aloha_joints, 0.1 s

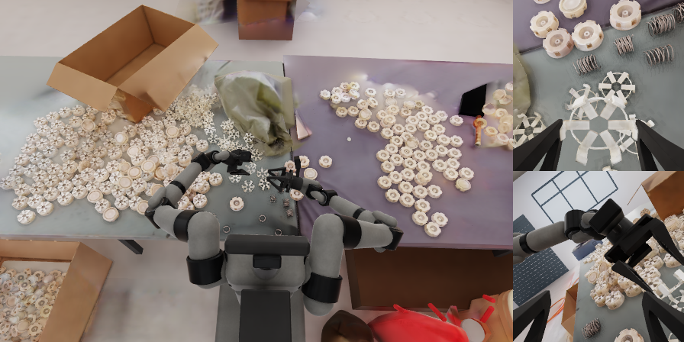R joints -28 54 -57 -101 80 -7 -53, 424 -20 204, 20 97 15, 80 -8 -59, 77. L joints -36 40 -42 -82 8 -8 -61, 507 72 125, 3 -74 -67, -97 14 -20, 59. Camera -188 19 1233, 52 1 -85, 3 -100 0
[-0.632, 0.696, -0.741, -1.439, 0.143, -0.145, -1.068, 0.66, -0.489, 0.951, -1.002, -1.755, 1.399, -0.128, -0.922, 0.85]

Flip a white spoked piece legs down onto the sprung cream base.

[-0.562, 0.756, -0.703, -1.479, 0.259, -0.261, -1.055, 0.60, -0.424, 0.887, -0.969, -1.717, 1.488, -0.149, -0.988, 0.86]
